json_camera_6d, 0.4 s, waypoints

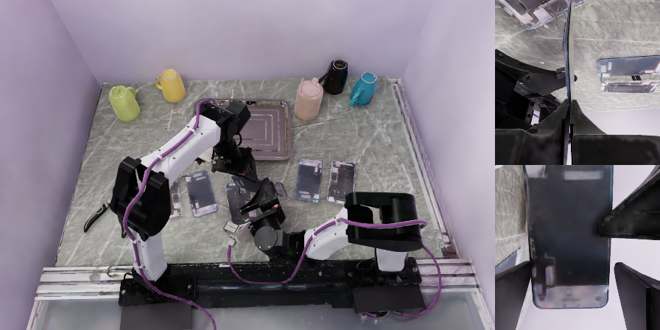R 57 74 936, -31 -72 62, -27 -56 -78, 84. L 12 37 932, 25 57 78, 32 -81 49, 2. Camera 965, -2 -51 -86
{"right": {"position": [0.057, 0.074, 0.936], "rotation": [-0.913, 0.408, 0.017, -0.265, -0.562, -0.784], "gripper": 0.084}, "left": {"position": [0.012, 0.037, 0.932], "rotation": [-0.914, -0.124, 0.385, 0.317, -0.811, 0.491], "gripper": 0.002}}

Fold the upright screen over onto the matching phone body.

{"right": {"position": [0.041, 0.103, 0.923], "rotation": [-0.907, 0.420, -0.024, -0.268, -0.623, -0.735], "gripper": 0.085}, "left": {"position": [0.012, 0.034, 0.930], "rotation": [-0.908, -0.146, 0.393, 0.335, -0.816, 0.472], "gripper": 0.000}}
